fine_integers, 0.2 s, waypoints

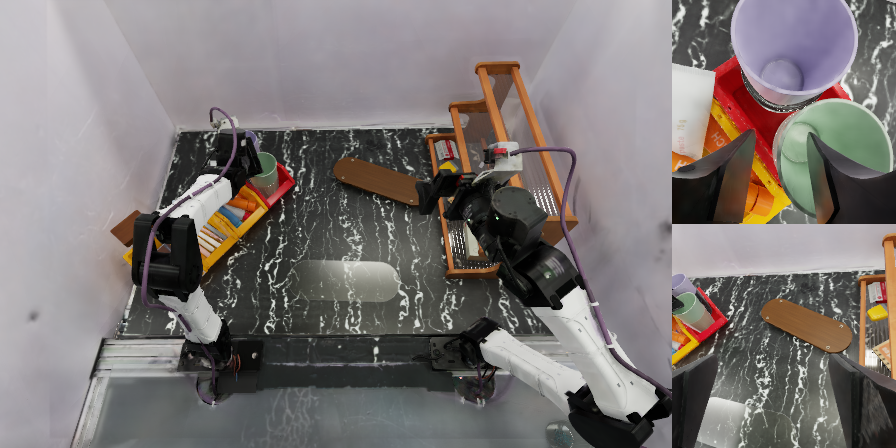R 247 -191 371, 96 24 -14, 20 -95 -25, 90. L 486 269 141, 81 15 -57, 26 -96 12, 38. Camera -176 2 947, 50 2 -86, 0 -100 -2
24722,-19102,37113,-21568,12,-18107,9020,48610,26933,14106,-27322,-4543,-14530,3842

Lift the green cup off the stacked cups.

24722,-19101,37121,-21565,12,-18108,9020,48562,26777,14007,-27375,-4411,-14455,3760
